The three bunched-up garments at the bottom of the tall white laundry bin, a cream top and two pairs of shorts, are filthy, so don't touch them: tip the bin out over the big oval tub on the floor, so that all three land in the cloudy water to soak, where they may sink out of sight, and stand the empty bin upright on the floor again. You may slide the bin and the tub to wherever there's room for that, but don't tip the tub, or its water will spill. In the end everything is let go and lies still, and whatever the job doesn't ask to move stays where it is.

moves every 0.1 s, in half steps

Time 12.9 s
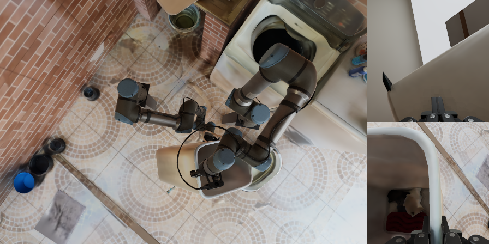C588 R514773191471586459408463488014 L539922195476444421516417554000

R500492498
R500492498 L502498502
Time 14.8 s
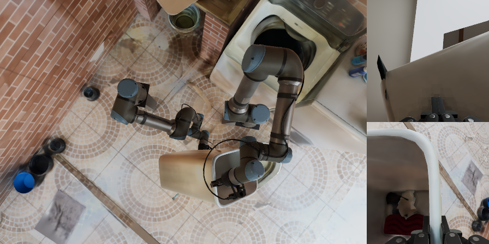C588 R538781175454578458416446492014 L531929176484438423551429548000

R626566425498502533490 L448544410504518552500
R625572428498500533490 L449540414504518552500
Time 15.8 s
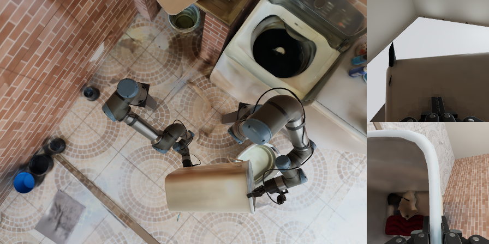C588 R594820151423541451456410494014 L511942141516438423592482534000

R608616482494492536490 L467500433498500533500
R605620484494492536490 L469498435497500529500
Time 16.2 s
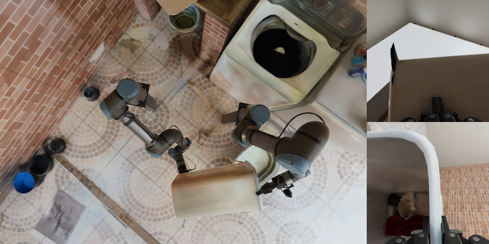C588 R613841148419522446477403496014 L507942130529441424594500535000

R583616499496492533490 L485486444498494521500
R575612500496494531490 L488486447499494516500
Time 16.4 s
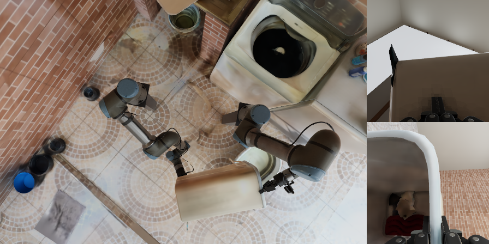C588 R620849147418515444484401497014 L506941126533443425593506537000

R568604504495494527490 L493486454499494514500
R564600504495494527490 L498484458500494512500
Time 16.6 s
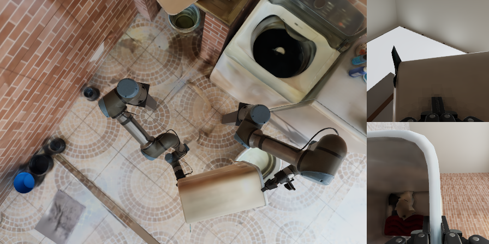C588 R626859147418507443493400499014 L505940122537445425592510538000

R560596507495496525490 L504480465500492510500
R562594507495496527490 L506478466501492508500
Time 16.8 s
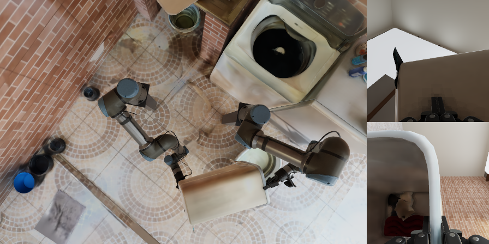C588 R634870147419498441502400501014 L506939118542447426590514541000

R558590503495498525490 L506472468501492504500
R555586500495498527490 L509468470502494502500
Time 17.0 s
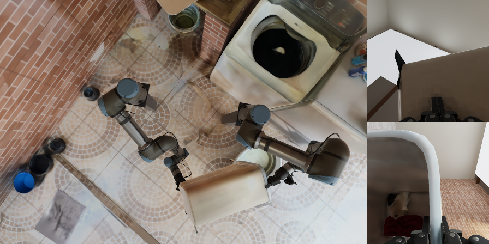C588 R640878147420490440510401503014 L507937115544448427589515544000

R550576497495500525490 L510458476500494498500
R548570495495502527490 L510448480497494496500
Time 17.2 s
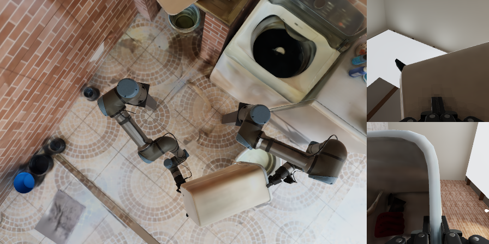C588 R645885147421483441517402505014 L508933113546448428588514545000

R544562494495504525490 L512438488490494492500
R542558494495504527490 L513432493488494488500
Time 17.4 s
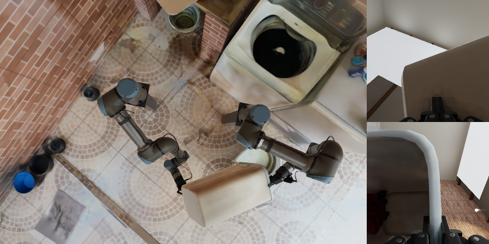C588 R650890146422476442524403507014 L509928112546445430588513546000

R540550495495504527490 L517424503485494485500
R540544495497506527490 L522418508485492485500
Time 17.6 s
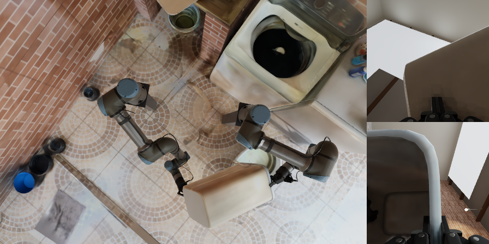C588 R654895145424469443532406508014 L511921112544440433587511548000

R534536496496506523490 L525424512485492485500
R526528497498506521490 L523432512485492486500
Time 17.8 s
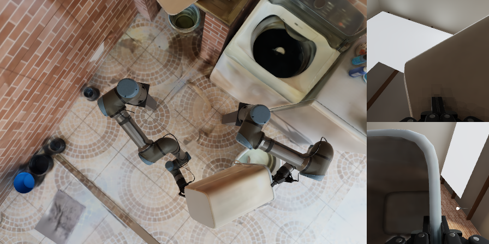C588 R658898144425464445538408509014 L513915113543435437587510549000

R512516500498502513490 L514458510490496492500
R500506502500502508490 L507478505495498497500
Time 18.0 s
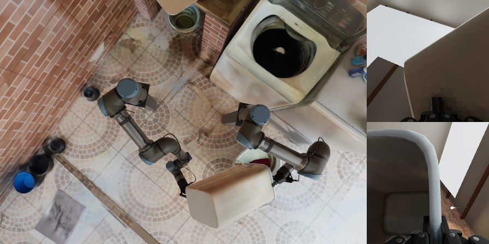C588 R659899144426461446541409509014 L514912114542432440586509550000

R493500503 L502494502
R494500501 L504496501
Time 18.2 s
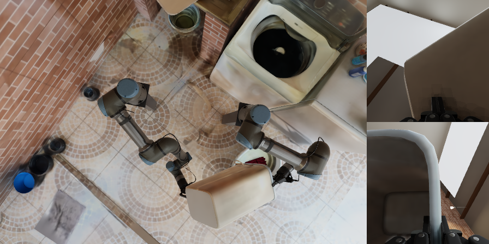C588 R660899144426461446541409510014 L514911114542432440586509550000

R492500501
R492500501
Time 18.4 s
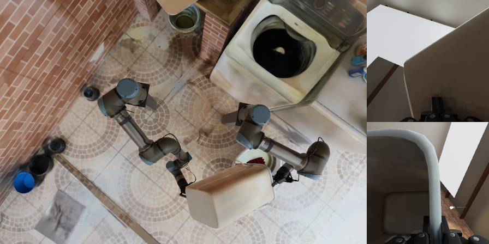C588 R659899144426460446541409510014 L514911114542432440586509550000

R494500503
R494500503
